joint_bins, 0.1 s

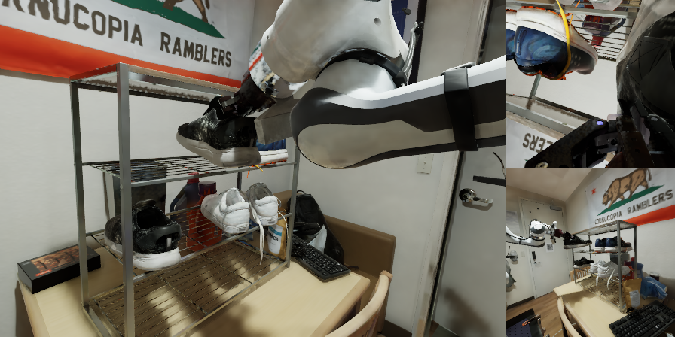R joints -47 -49 52 -135 -9 159 32, 567 87 563, 82 -45 -37, 36 89 -27, 7. Camera 191 497 541, 62 -77 -16, -77 -63 6

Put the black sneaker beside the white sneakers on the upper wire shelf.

121 135 133 133 126 133 128 1
